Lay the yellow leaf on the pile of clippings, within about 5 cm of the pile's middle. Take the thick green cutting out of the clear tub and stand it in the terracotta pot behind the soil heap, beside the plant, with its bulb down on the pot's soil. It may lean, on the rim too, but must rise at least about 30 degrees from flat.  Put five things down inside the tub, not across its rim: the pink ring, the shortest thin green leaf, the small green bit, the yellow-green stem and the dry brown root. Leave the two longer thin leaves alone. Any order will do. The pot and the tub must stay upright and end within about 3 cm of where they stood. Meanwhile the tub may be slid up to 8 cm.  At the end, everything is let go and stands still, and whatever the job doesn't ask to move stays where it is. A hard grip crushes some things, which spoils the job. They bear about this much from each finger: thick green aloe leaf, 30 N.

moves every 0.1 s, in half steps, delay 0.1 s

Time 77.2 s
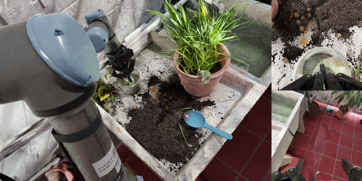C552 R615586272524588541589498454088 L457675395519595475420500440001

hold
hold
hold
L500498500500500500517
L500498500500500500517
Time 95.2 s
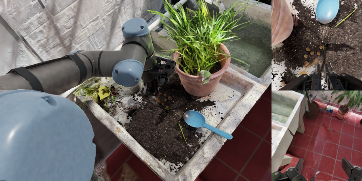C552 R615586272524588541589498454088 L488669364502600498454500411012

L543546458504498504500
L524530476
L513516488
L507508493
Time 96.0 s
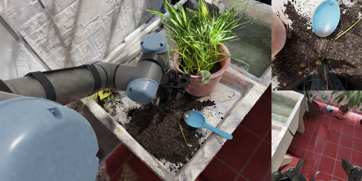C552 R615586272524588541589498454088 L493675359500600500454500411012

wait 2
L503506497
L509514495
L518530490
L525546486
L525552486
L522554488
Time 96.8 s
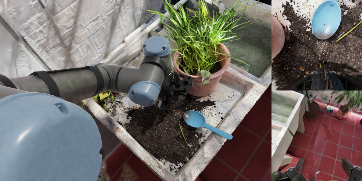C552 R615586272524588541589498454088 L495679358500600500454500411012

L515548492
L509540495
L501530499
L496524501
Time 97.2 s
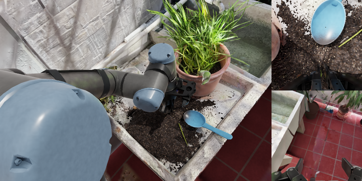C552 R615586272524588541589498454088 L497685357500600500454500411012

L490516507
L484510509
L481506512
L481502512
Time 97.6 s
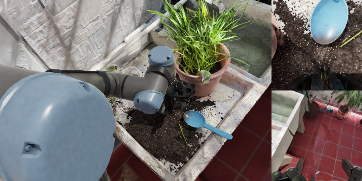C552 R615586272524588541589498454088 L496687358500600500454500411012

L485502508
L490500507
L494500505
L497500503
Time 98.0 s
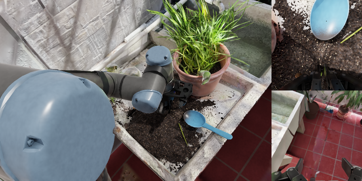C552 R615586272524588541589498454088 L494687358500600500454500411012

hold
hold
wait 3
L500500500500500500487
L500498500500500500487
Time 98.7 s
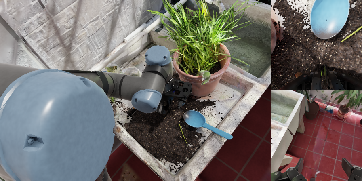C552 R615586272524588541589498454088 L494687359500600500454500411012

L500498500500500500487
hold
hold
hold
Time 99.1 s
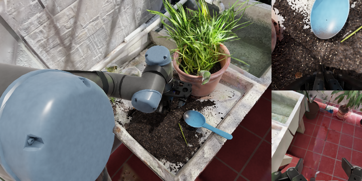C552 R615586272524588541589498454088 L494687359500600500454500411001

hold
L500484500
L501468501
L498428504
L495394507
L461386540500482500499
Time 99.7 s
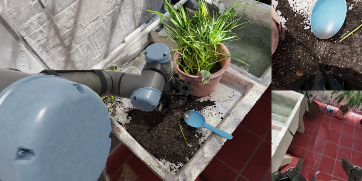C552 R615586272524588541589498454088 L494681359500600500454500411001

L428390573500464500499
L394410603500444500499
L370428628500430500499
L357442640500422500499
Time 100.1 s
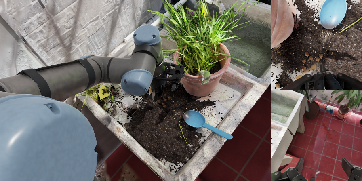C552 R615586272524588541589498454088 L485669368500600500469500405001

L348450648500416500499
L346466649500416500499
L346478649500414500499
L378522618500436500499
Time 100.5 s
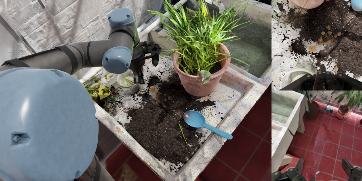C552 R615586272524588541589498454088 L467663386500600500503500400001

L408562589500456500499
L442578555500476500499
L469580531500488500499
L484560515500494500499
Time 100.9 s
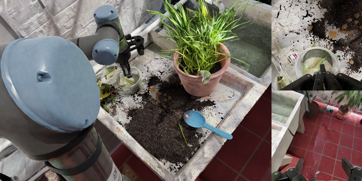C552 R615586272524588541589498454088 L457669396500600500521500402001

L493542504
L496524501
L497514500
L500508500
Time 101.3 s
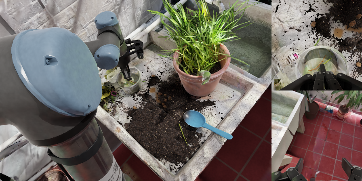C552 R615586272524588541589498454088 L456674397500600500522500402001

L500506500
L500504500
hold
hold
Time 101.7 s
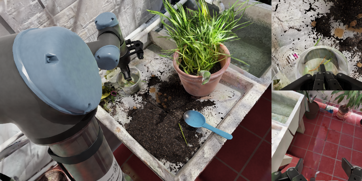C552 R615586272524588541589498454088 L456674397500600500522500402001

hold
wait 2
L500500500500500500533
L500498500500500500533
L500482500500500500533
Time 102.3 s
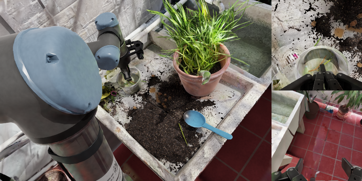C552 R615586272524588541589498454088 L456674397500600500522500402001

L500466500500500500533
L488426492501502501523
L477392486504504504509
L431404460522516518500
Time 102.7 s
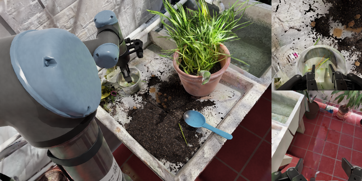C552 R615586272524588541589498454088 L455669396500600500522500402034

L390424435538528530500
L379488431541530533500
L380544438537528532500
L410570457526518523500
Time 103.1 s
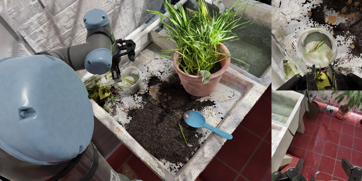C552 R615586272524588541589498454088 L443663390490598514511516402034

L439580474515510514500
L464560487507506507500
L481540493
L490522498
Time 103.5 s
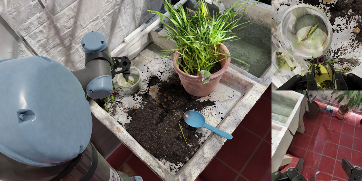C552 R615586272524588541589498454088 L436671387485597521505522403034

L496512498
L497506500
hold
hold
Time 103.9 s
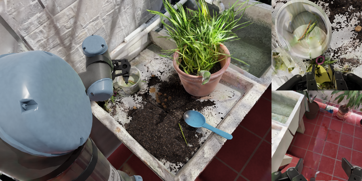C552 R615586272524588541589498454088 L436673387485597521505522403034

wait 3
L499504501499504496500
L500510503499508493500
L497526506494518484500
L495540510490528477500
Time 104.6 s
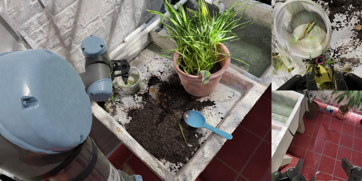C552 R615586272524588541589498454088 L435674387487597521503521402034

L495548512490526480500
L495552512492520485500
L496548514496512490500
L498542513499506496500
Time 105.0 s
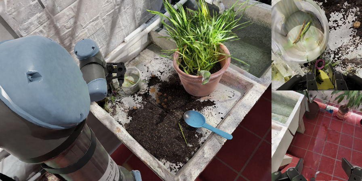C552 R615586272524588541589498454088 L434680388496598517495517402034

L498536510
L500532506
L501522504
L501514501
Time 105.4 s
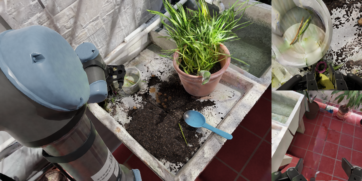C552 R615586272524588541589498454088 L434684389497598517494517402034

L501508501
L501504501
hold
hold
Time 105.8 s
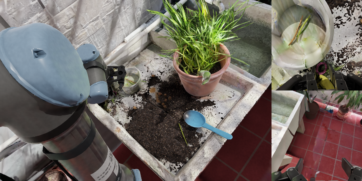C552 R615586272524588541589498454088 L434685389497598518494517402034

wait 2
L501500499500500500466
L501500499500500500466
L501500499500500500466
hold
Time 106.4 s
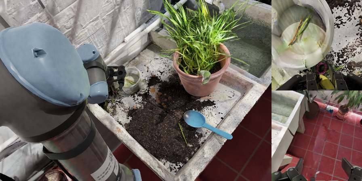C552 R615586272524588541589498454088 L434685389497598517494517402027

L500500500500500500473
L500500500500500500474
L499500501500500500474
L500500503500500500474
L500486500
L500474497
L503440492500498500490
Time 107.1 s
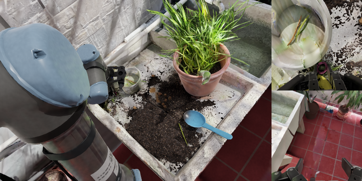C552 R615586272524588541589498454088 L434684388497599517494517402025

L503410489499496499490
L511370488492480497490
L518340490486466494490
L559356512479454492490
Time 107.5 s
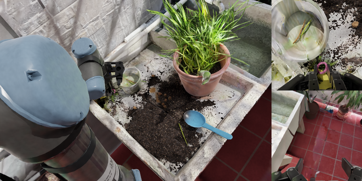C552 R615586272524588541589498454088 L435673387497599515498515401025

L599380535476446492490
L626440551476446492490
L643494563478450493490
L613550551483462493490
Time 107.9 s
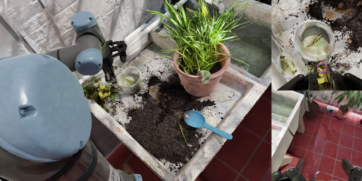C552 R615586272524588541589498454088 L446661392499600505520505402025

L580588535489476497490
L548592521493486498490
L526586511497494500490
L512560505
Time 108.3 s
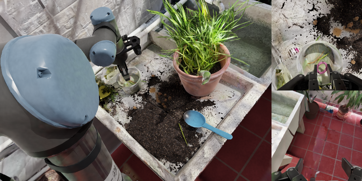C552 R615586272524588541589498454088 L455671396500600500530500405025

L508540500
L504522499
L503510500
L501504499
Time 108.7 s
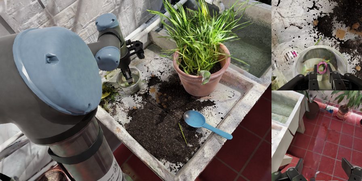C552 R615586272524588541589498454088 L456675396500600500530500405025

hold
hold
hold
L500498500500500500514
L500498500500500500511
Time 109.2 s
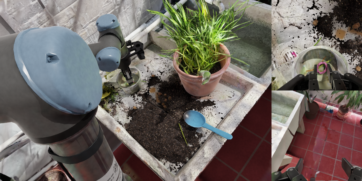C552 R615586272524588541589498454088 L456676396500600500530500405025

L500488500500500500510
L500480500500500500510
L500454500500500500509
L500430503
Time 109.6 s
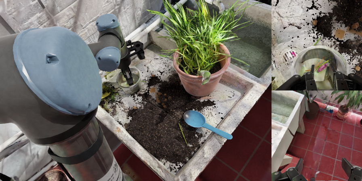C552 R615586272524588541589498454088 L456674396500600499530500405036

L512420481510490502500
L526416457518480505500
L536450438525470510500
L544488423529464511500
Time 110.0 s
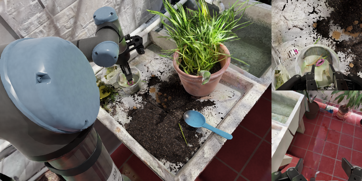C552 R615586272524588541589498454088 L458665393498600504535504406035

L533522441525470510500
L522546461517480507500
L511550479511488503500
L505548493507494502500
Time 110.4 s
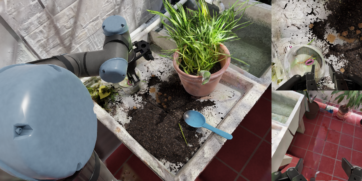C552 R615586272524588541589498454088 L462668386493599513545514412035

L500536497
L500524500
L500514500
L500506500
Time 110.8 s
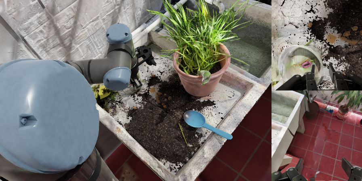C552 R615586272524588541589498454088 L462672386493599514546516413035

hold
hold
hold
L500500500499500499464
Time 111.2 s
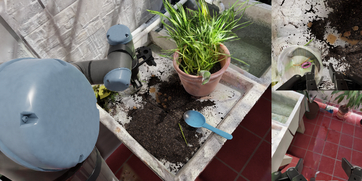C552 R615586272524588541589498454088 L462672386493599514546516413035

L500500500499500499464
L500500500499500499464
hold
L500498503500500500475
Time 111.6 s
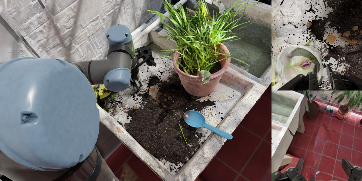C552 R615586272524588541589498454088 L462673386493599514546515413010

L500498503500500500490
L500498503500500500495
L499498501501500501495
L496500501501500501495
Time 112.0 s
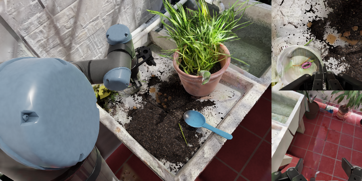C552 R615586272524588541589498454088 L462672386493599514546516413005

L491500502
L480500505
L468500507
L458502511
L448500514
L445500523
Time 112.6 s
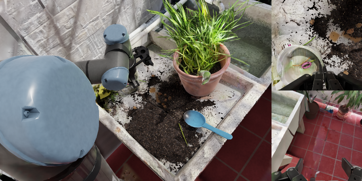C552 R615586272524588541589498454088 L458672387493599514546516413005

L445500528
L449500536
L454500541
L461500540
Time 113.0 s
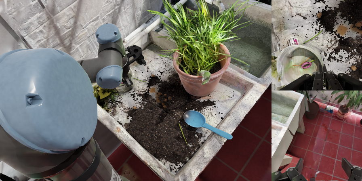C552 R615586272524588541589498454088 L451672391493599514546516413005

L467500538
L474500531
L480502526
L486502518
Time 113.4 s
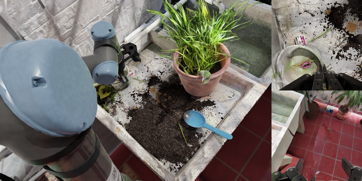C552 R615586272524588541589498454088 L448672395493599514546516413005

L492502510
L497500506
hold
hold
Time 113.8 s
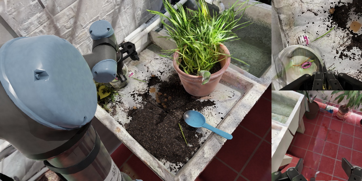C552 R615586272524588541589498454088 L447672397493599514546516413005

hold
hold
L500500500500500500517
L500500500500500500517
L500488497500500500517
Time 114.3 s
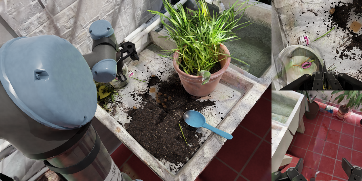C552 R615586272524588541589498454088 L447672397493599514546516413005

L502474496500500500517
L505442490500500500510
L508414485
L519382461500496492500
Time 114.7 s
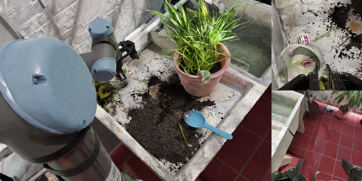C552 R615586272524588541589498454088 L447668396493599514546516413021

L529360439502490485500
L543354407506484473500
L551354384506478465500
L558358367508474458500
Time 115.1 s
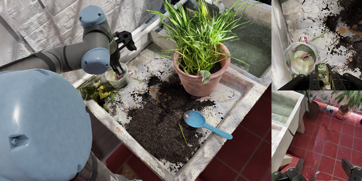C552 R615586272524588541589498454088 L451652389499599515551513415021

L563362355508472455500
L561374362508472455500
L558384370508474458500
L547408393506478465500
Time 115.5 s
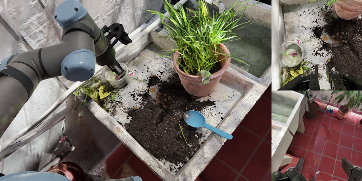C552 R615586272524588541589498454088 L458635372515597519562506422021

L537428416506484473500
L524454443502490482500
L515474465502494490500
L510486481500496494500
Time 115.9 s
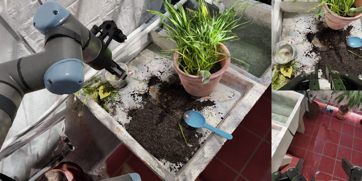C552 R615586272524588541589498454088 L462627363524594523567501426021

L505494490
L503498494
hold
hold
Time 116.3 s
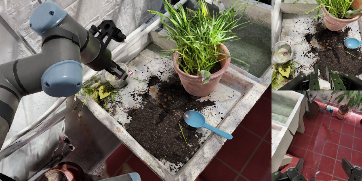C552 R615586272524588541589498454088 L463626362525594523568500427021

hold
hold
hold
hold
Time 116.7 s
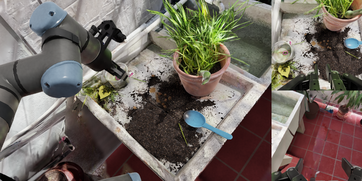C552 R615586272524588541589498454088 L463626362525594523568500427021

hold
hold
hold
hold
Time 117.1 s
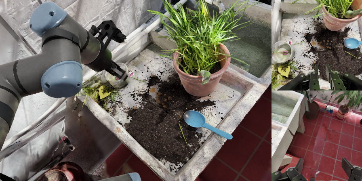C552 R615586272524588541589498454088 L463626362525594523568500427021

hold
hold
hold
hold
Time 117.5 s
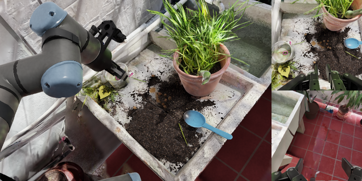C552 R615586272524588541589498454088 L463626362525594523568500427021

done
